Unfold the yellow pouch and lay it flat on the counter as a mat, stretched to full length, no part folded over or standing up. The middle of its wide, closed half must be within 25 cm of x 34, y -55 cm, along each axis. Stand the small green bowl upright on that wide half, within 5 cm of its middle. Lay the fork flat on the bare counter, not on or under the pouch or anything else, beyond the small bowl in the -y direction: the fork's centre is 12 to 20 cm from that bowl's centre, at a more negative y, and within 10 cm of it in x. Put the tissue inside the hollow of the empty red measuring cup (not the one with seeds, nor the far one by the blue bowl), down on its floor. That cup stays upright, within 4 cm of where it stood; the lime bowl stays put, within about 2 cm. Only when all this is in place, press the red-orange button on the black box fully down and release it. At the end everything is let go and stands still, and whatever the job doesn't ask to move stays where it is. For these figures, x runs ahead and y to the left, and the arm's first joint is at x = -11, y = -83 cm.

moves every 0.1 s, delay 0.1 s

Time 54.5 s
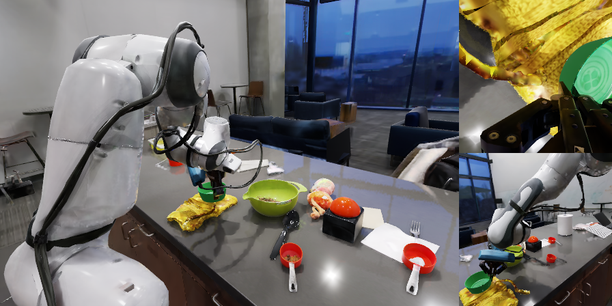C518 R480615473489595531471468590003e466492358

R499501498
R499501497500500500532
R499501497500500500532
R499500497500500500530
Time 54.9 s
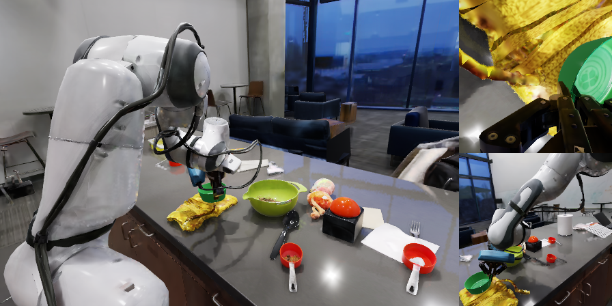C518 R480616473490594531471467590015e466492358

R499500498500500500520
R499499498500500500510
R499498499
R500498499
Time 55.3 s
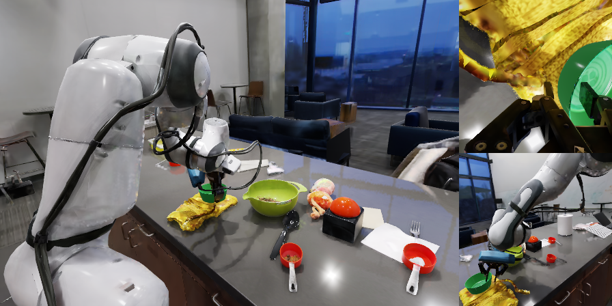C518 R480616473490594531471467590035e466492358

R500498499
R501498499
R501498499
R501498499
R500498498
R500499498
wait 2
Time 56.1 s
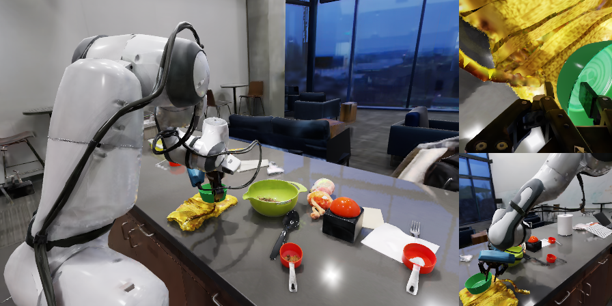C518 R480615473490594531471467590035e466492358

hold
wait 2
R502480494
R504460487
R512445478500499500500
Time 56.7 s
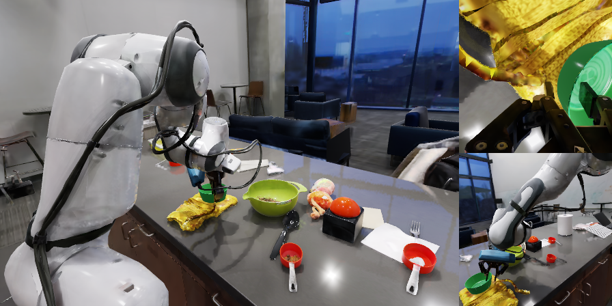C518 R481613473491594532471466590035e465490355

R518436470
R526450466499496499500
R532468467499494499500
R534484469499493498500
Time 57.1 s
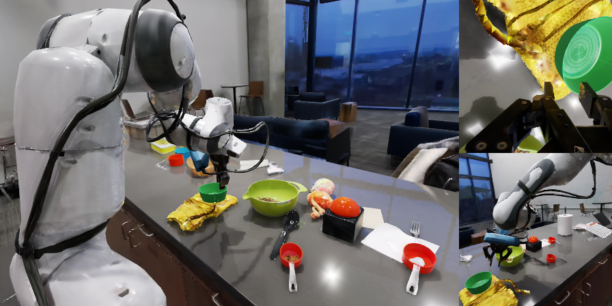C518 R489596465493594532470467590035e462485345

R536495472498493498500
R538498475499493498500
R538497476499493499500
R539495477499492499500
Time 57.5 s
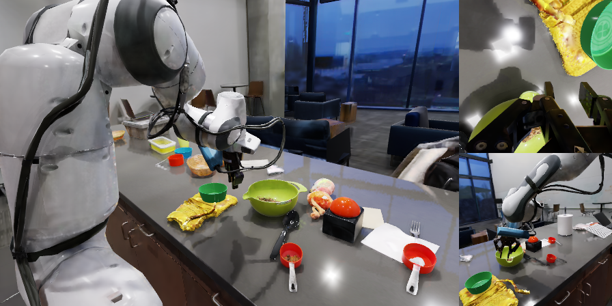C518 R502595458497595531464470588035e462483340

R539494477500492499500
R538493478500492498500
R538493478500492498500
R537493478500493498500
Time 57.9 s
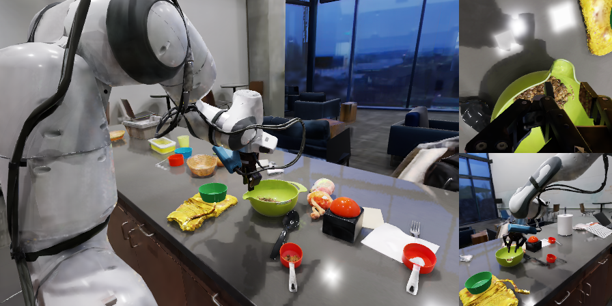C518 R515594451499595530459472587035e463482338

R537493478500493498500
R538493479500492499500
R539494479500492499500
R539493480500492499500
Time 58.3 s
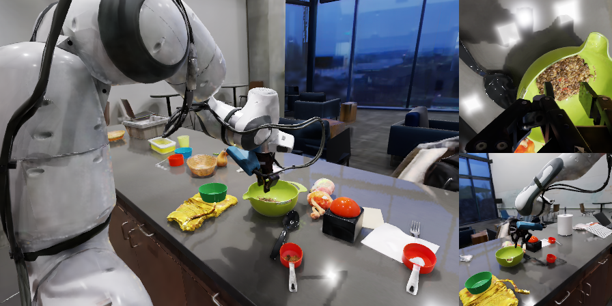C518 R528593443502595530453475585035e464482336

R540492482501492499500
R541492484501492499500
R541491485501492499500
R542492486501492498500
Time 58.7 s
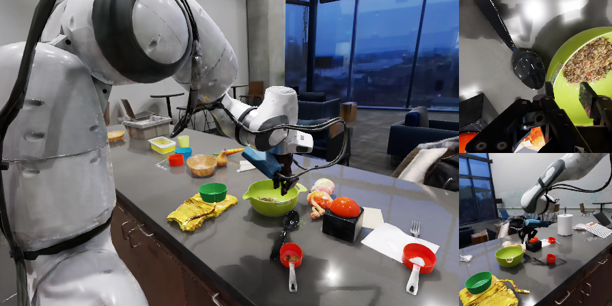C518 R540591435505595529448477583035e466482335

R543493487501492498500
R543494488501492499500
R544496488501492499500
R546498489501492499500
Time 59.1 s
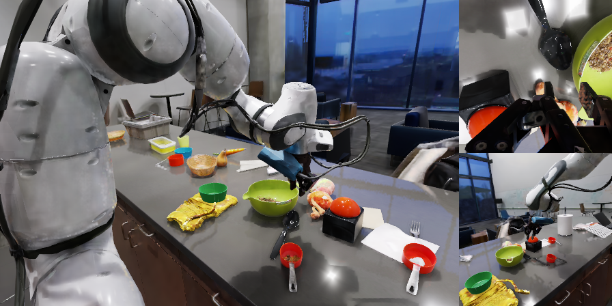C518 R551589429508595529444480580035e468482334

R547500490501492499500
R548502491501492499500
R549503492501491499500
R549504493501491499500
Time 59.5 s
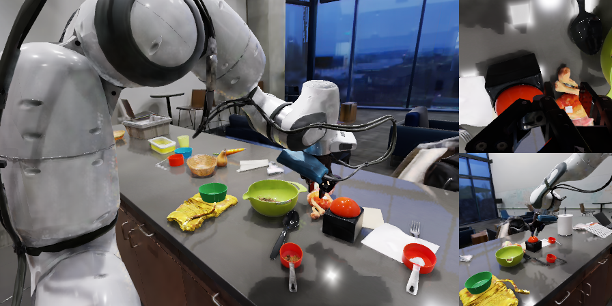C518 R565588421511595529439483577035e472484334

R550506493501491499500
R551507493502492498500
R551508494502492498500
R552510494502491498500
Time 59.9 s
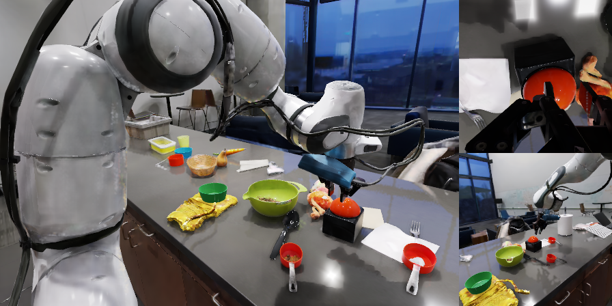C518 R577589416513595529435486575035e477486335

R553512495502491497500
R553513496502491497500
R553516496502491496506
R554517497502491496506
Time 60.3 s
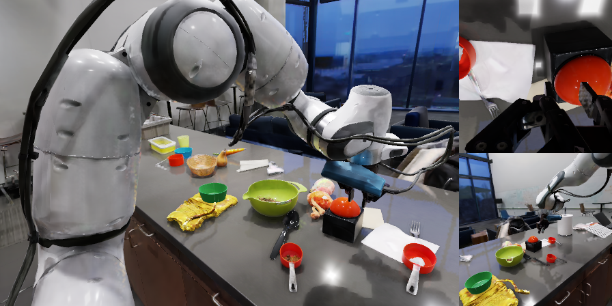C518 R591592410515594530430489570036e485489336

R555518498502491495505
R557519499502491495500
R557521499502491494500
R558522500502491494500
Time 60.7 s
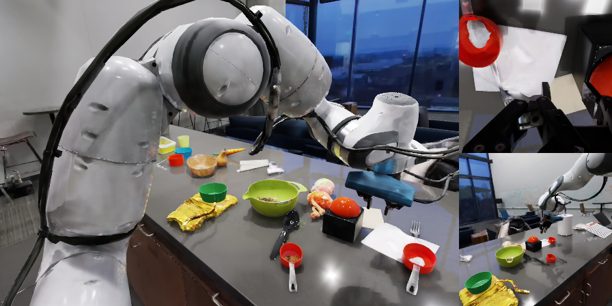C518 R604596406517594530425493566041e493495337

R556523501502491494505
R553522502503492494506
R547520504503492495500
R541518506503493495500
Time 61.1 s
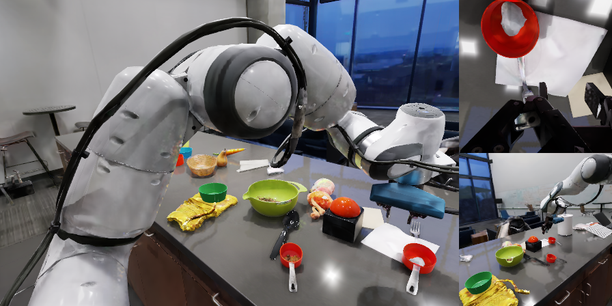C518 R616602402520593531421497561046e500501338

R535515508503494496500
R530512510503495496500
R526510511503495497500
R523509510503495497500
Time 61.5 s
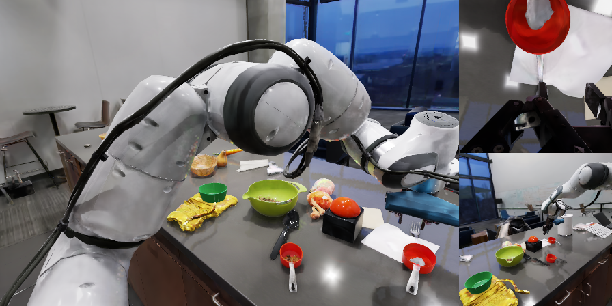C518 R622604401521593531420499559047e505505338

R522509510503495497500
R521509509503495498500
R520509508503496498500
R519509508503496498500
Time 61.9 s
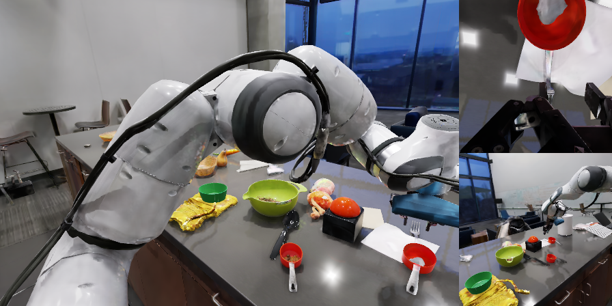C518 R625605400522592532419500558047e507507338

R515508509503496498500
R512507510503496499500
R510505511503497499500
R509505511503497499500
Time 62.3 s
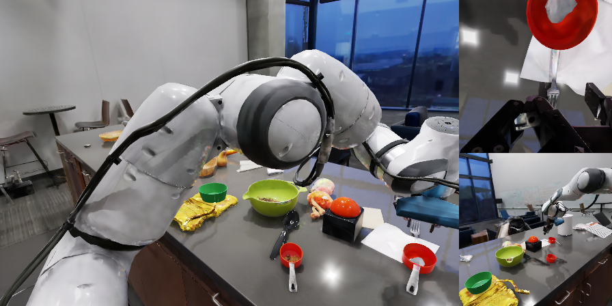C518 R627606400523592532418500558047e508509338

R509505510503497499500
R509505510503497499500
R508505508502497499500
R506504506
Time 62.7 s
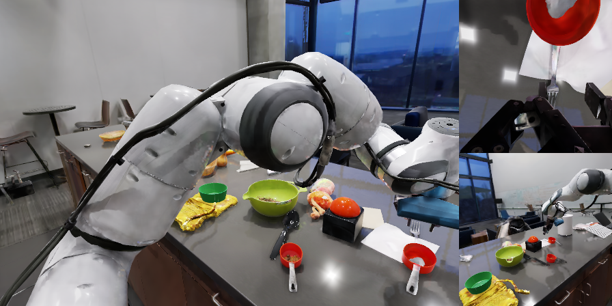C518 R628607401522591534417499557047e509510338

R504502504
R501500502
hold
R498498500
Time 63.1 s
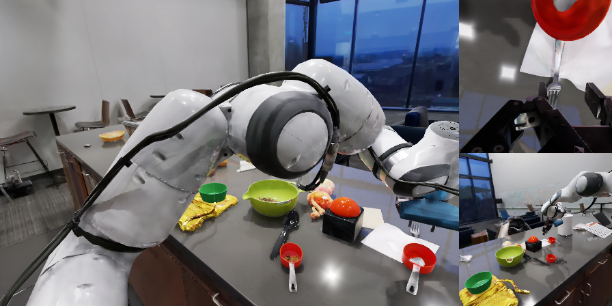C518 R630608403523591535417499555047e510512339

R497498499
R497499499
R497499499
R497499499
R497499499
R497499499
R497499499
R497499499
R497499498
R498499498
R498499498
R498500498
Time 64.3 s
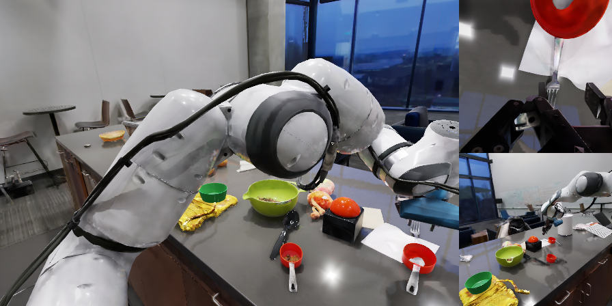C518 R630607403522591535416499555047e510512339

R499500498
R499501498
R499501498
R503515502500500500479
R507528507500499500479
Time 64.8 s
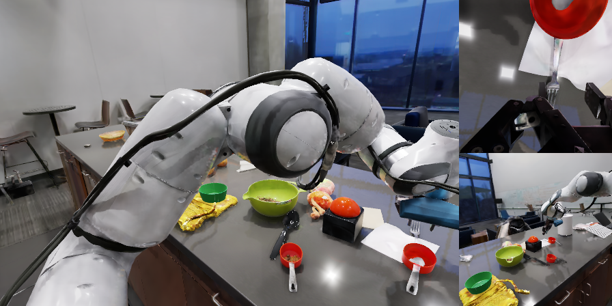C518 R629608403522591535416499555045e510512339

R511538512500499500483
R515542516500499499492
R521541519
R523533518501500496500
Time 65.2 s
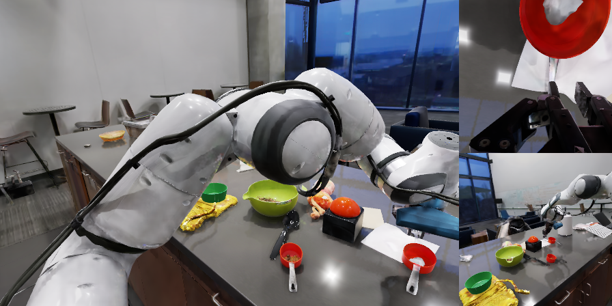C518 R628617404519592534416497554025e513516340

R524525515501500496500
R522516512501500496500
R521510509501500496500
R519506508501500496500
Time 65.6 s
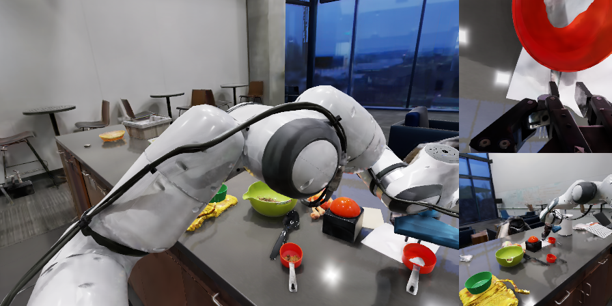C518 R629623407519592535416497554025e515521342

R517505507501500496500
R516505506501500496500
R515505506501500496500
R515505506501500496500
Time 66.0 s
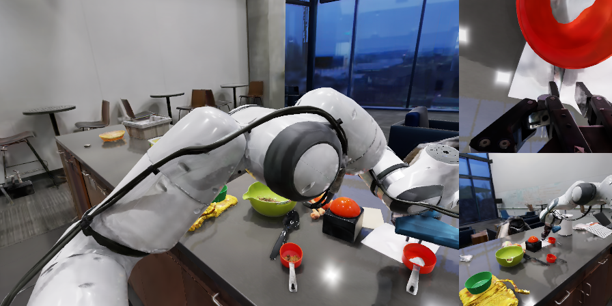C518 R630623407519592535416497554025e516522342

R515505506501500496500
R513505505501500497474
R510503504500500498474
R506501503500499498477
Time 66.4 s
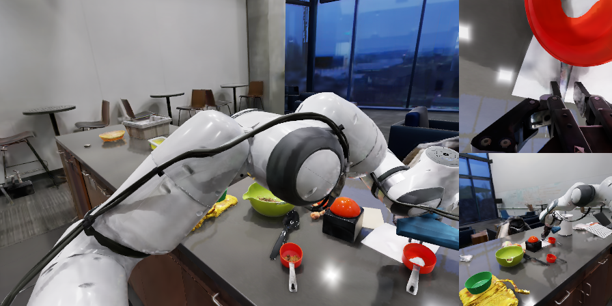C518 R633625408521591535416498555012e517524343

R503499502500499499488
R500498501500500499492
R499499499500500500492
R499499498500500500492
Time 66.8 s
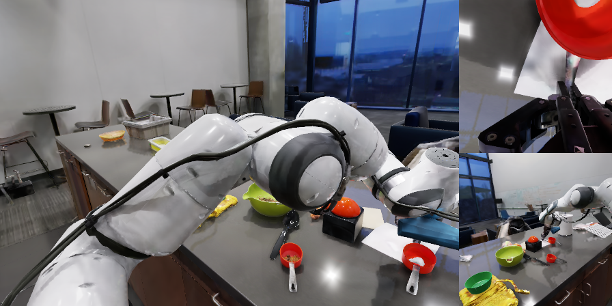C518 R634625409522591536416500554008e517526343

R498499498
R498499498
R498499498
R498499498
R500498505
R503497511
R504496518
R505495523
R502496529
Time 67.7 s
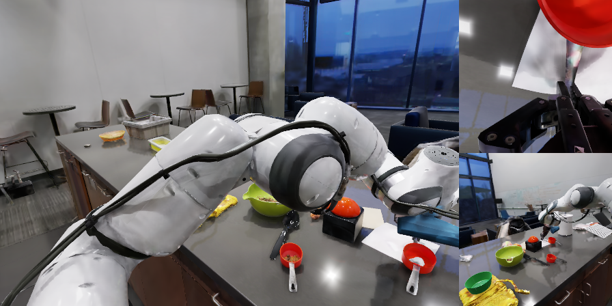C518 R635623411523590536415500553008e517527344

R498496534
R496493534499501503492
R495489532499501503492
R494469523498502502493
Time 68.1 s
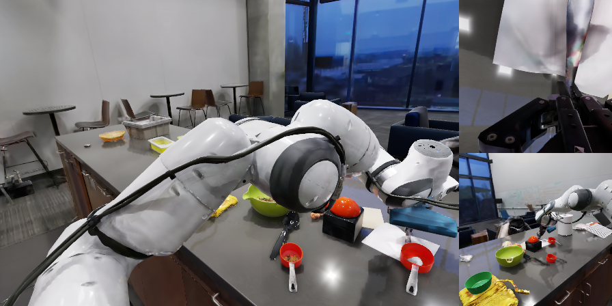C518 R634621421523590537415500553008e517528347

R494451514498502502493
R492437507498502502493
R488427502497502503493
R488442498497502503493
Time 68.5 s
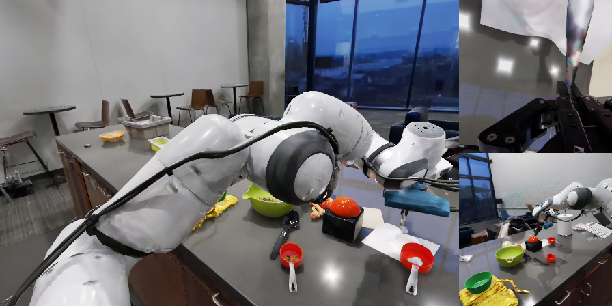C518 R634606426524589538415500553008e515525348

R488461497497502503492
R490483496497502503493
R491498495496502504493
R491504495496502504493
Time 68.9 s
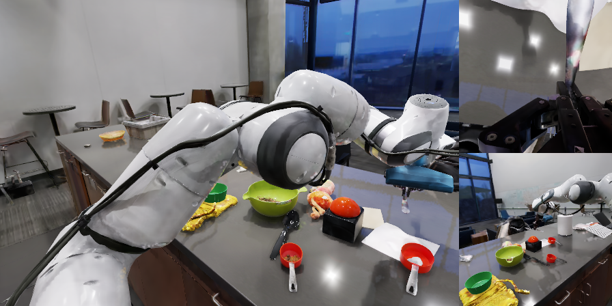C518 R633595427524589538415500553008e512520347

R492504496497502503493
R493502497497502503493
R493502497497502503493
R493501498498501502493
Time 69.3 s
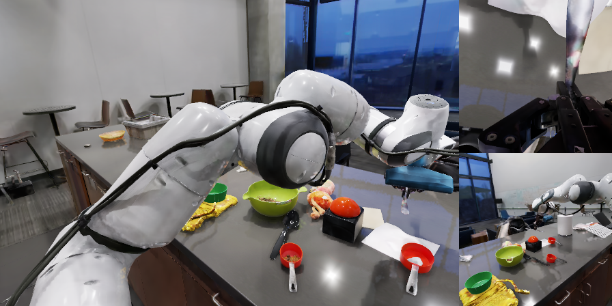C518 R632596426523590537415500553008e512520348

R495499499
R497498499
R498497498
R498498498
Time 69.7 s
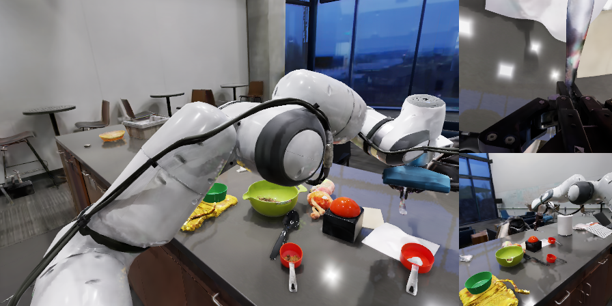C518 R631597426522591535416500554008e512520348

R498499499
hold
hold
hold
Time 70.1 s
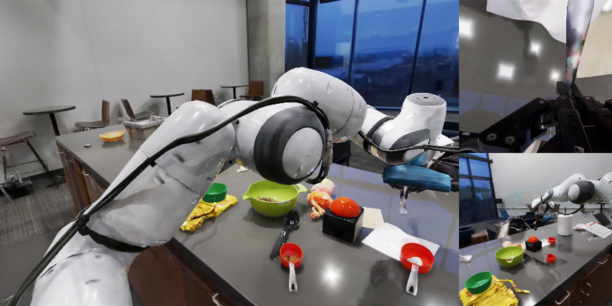C518 R631596425522591535416500554008e511519348

hold
hold
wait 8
R487495503
R473491505
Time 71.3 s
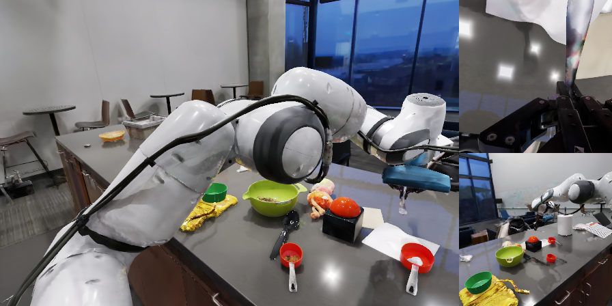C518 R630596425522591535416500554008e510518348

R461488505
R452486505
R447486503
R445487501
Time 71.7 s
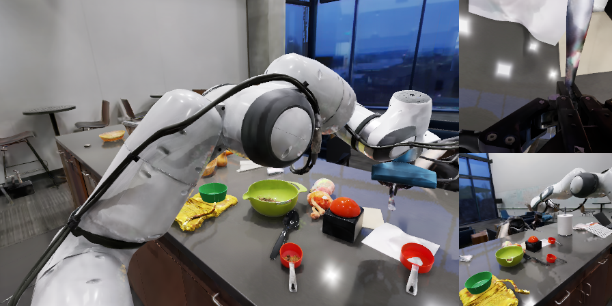C518 R620593429522591536415499553008e505510347

R444489499
R444491498
R445492498
R445494498
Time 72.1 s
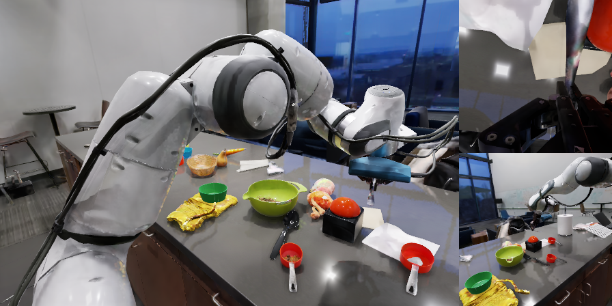C518 R605590430522591536415499552008e495500345

R445495499500503500493
R446495499500503500493
R446496499
R447497499
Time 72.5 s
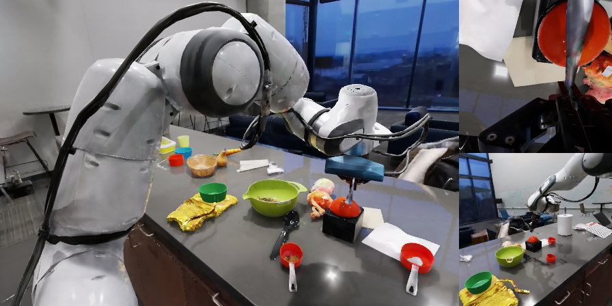C518 R592589431521591536415499553008e487493343

R448498499
R449498499
R449498499499503499493
R450498499499503499493
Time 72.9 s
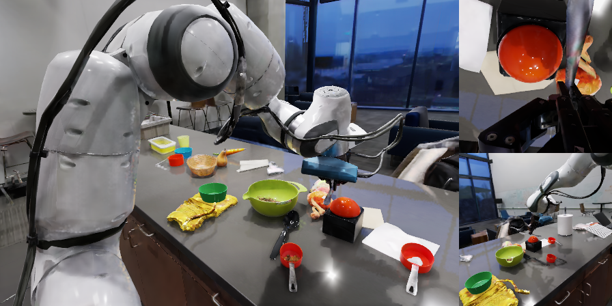C518 R575589432521591536416498554008e478487339

R450498500499502498493
R450497500
R451497500
R451497500
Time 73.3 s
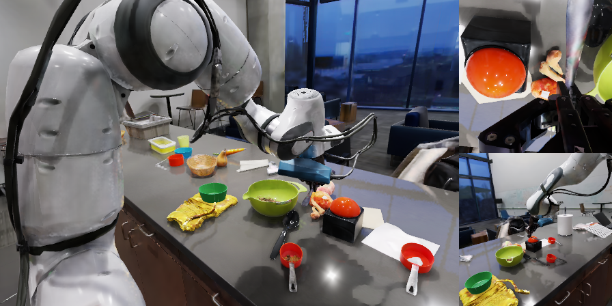C518 R561590433521591536417498555008e471484337

R452497501499502498493
R452496501
R452496502
R452496502
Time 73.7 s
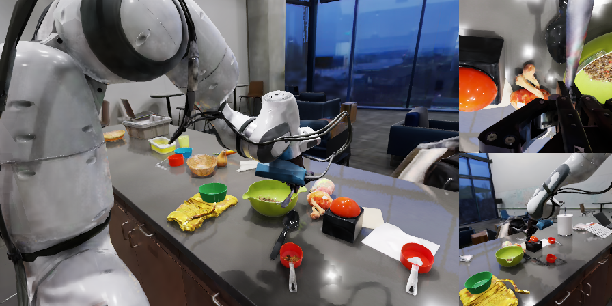C518 R546591433521591535417498556008e464481333

R453496502
R453496503500502498493
R453496503
R453495504
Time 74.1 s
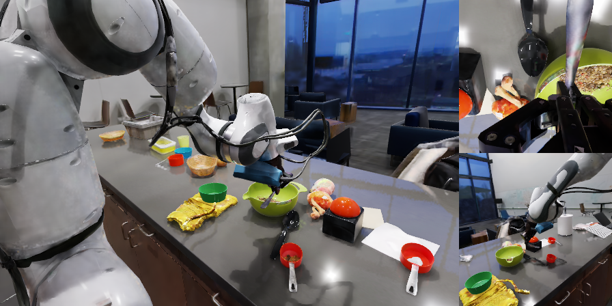C518 R530591434522592534418499557008e457479329

R453495504
R453495505
R453495505
R453495505501502498493
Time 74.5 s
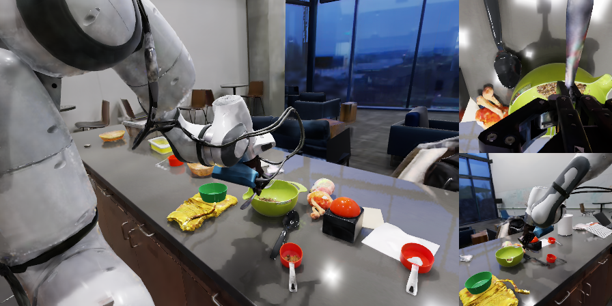C518 R515592435522592533418499557008e451478325

R453495505
R453494505
R453495506
R453496507
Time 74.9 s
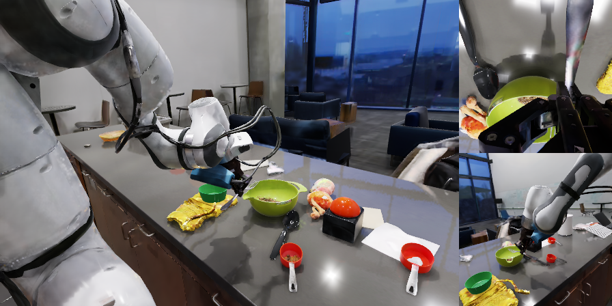C518 R500592436522592533419499558008e446478323

R454497507
R459507509
R465517511501502498492
R471524512
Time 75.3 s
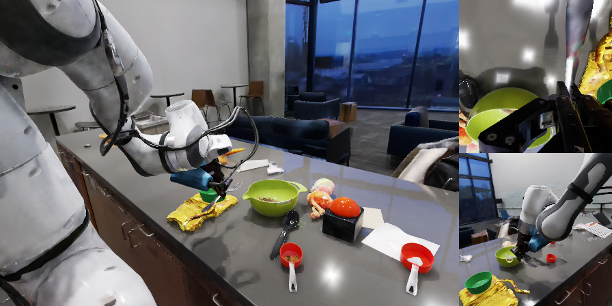C518 R488594437523592533419499558008e442478321

R486533514
R497540517
R505544520
R505533521502500503492
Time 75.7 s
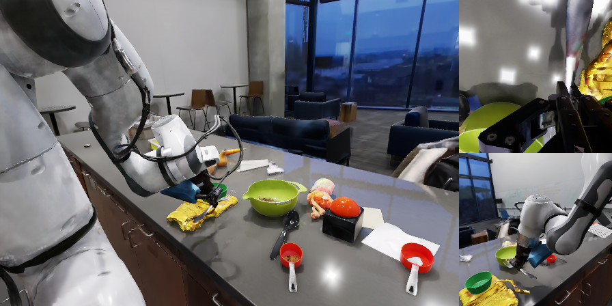C518 R483606436528591532420504559008e445479328

R505528525503500504492
R505523528503500504492
R505521528503500503492
R505515526503500503492
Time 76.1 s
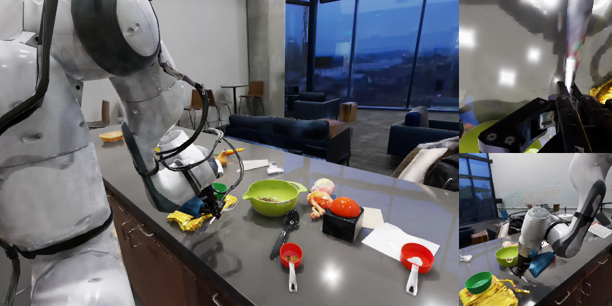C518 R483615437525591532419502559008e456481335

R507513523
R509512521
R510509519
R509508518
